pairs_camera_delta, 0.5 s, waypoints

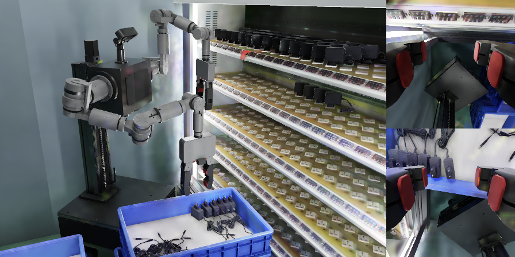R 19 301 1779, -2 92 39, -87 18 -46, 106. L 68 -150 2255, -2 93 37, 36 35 -86, 106. Camera 1076, 0 -94 -34

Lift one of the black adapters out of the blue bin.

R: position x=+0 y=+40 z=+23 rotation rx=+1.1 ry=-5.7 rz=-0.9 grip=-37 | L: position x=+0 y=+0 z=+0 rotation rx=-0.1 ry=+0.1 rz=-0.1
